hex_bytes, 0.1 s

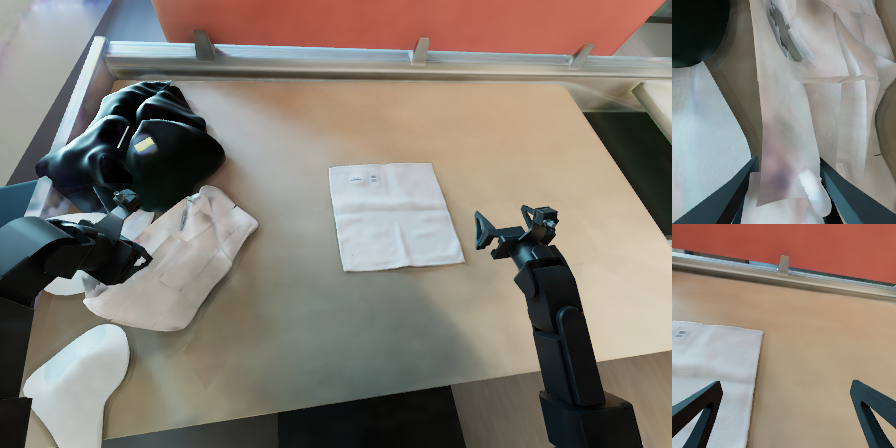R 411 511 308, -9 24 97, 98 -15 13, 100. L -310 540 195, 15 94 30, 88 1 -47, 42. Camera 648, 9 88 46, 99 -10 0

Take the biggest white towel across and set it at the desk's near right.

8367A07DA7F789576101883B8377617EE80780DFFF
